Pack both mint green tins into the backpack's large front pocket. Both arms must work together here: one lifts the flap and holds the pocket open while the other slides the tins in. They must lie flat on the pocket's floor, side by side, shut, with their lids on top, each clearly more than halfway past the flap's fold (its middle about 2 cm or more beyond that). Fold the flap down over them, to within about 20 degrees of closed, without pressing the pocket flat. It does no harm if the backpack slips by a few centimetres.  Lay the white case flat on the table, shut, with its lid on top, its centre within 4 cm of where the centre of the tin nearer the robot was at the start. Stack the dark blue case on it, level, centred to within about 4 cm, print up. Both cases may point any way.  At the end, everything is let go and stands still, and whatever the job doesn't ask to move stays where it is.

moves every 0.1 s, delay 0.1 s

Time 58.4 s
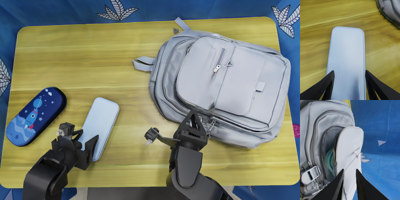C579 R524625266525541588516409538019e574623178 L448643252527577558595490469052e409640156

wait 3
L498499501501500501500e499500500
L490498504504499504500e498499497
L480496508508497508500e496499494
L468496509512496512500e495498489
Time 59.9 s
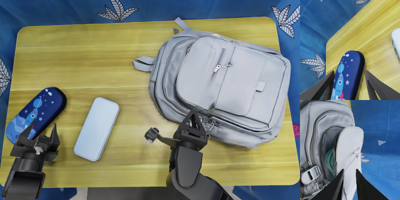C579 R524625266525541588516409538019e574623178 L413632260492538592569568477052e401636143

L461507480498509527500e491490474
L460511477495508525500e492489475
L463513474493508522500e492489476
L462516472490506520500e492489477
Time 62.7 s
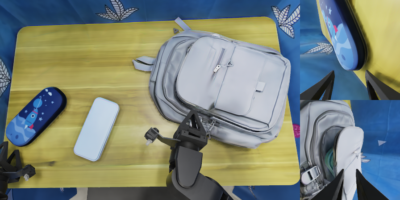C579 R524625266525541588516409538019e574623178 L381650243486554583507584447052e395629128

L505514514
L505510512
L504508507
L505508505
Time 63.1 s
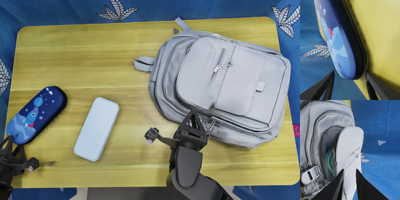C579 R524625266525541588516409538019e574623178 L381653247487554583508584447052e395630132

L505509502499500499489
L505510501499501499489
L505509501499501498494
L505509501
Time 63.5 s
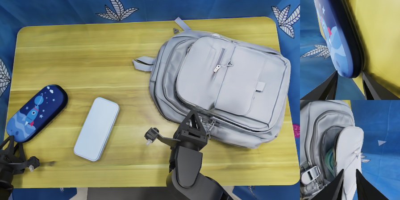C579 R524625266525541588516409538019e574623178 L381653248486553584507585447040e395631133

L505508501498500499460
L505508501498500499460
L505507502499501498474
L505509500498501498494
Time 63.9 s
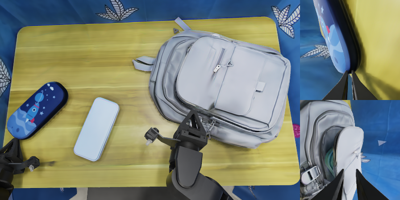C579 R524625266525541588516409538019e574623178 L381654248486553584507585447003e395631133

L503506500
L502501501
L502499501
L501494501
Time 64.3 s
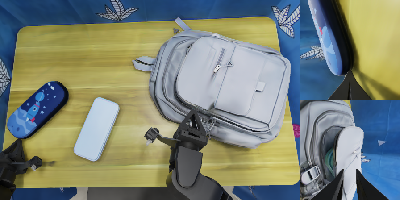C579 R524625266525541588516409538019e574623178 L382656247487555582508583445000e395631133

L501489501
L499474503
L499459505504500501500
L497450507506500502500
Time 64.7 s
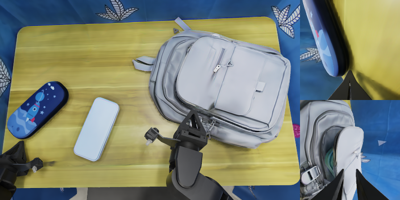C579 R524625266525541588516409538019e574623178 L384655246489559580509581442000e395631134

L494450505505499503500
L494464505504500503500
L495475506505500503500
L495488502503500502500
